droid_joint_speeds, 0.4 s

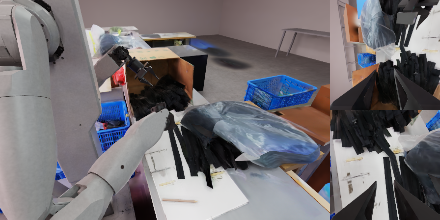R joints 1 -38 33 119 11 -42 41, 421 -54 87, 36 54 -76, 92 -32 21, 40. L joints -10 16 -15 -144 -76 20 81, 412 103 276, 68 -27 -68, -71 1 -70, 43. Camera 174 -689 628, 30 79 -54, 94 -35 0

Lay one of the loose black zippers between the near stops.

[-0.63, 0.10, 0.48, -0.37, 0.27, 0.15, 0.65, 0.54, 0.01, 0.05, -0.01, 0.00, 0.03, 0.04, -0.02, 0.52]
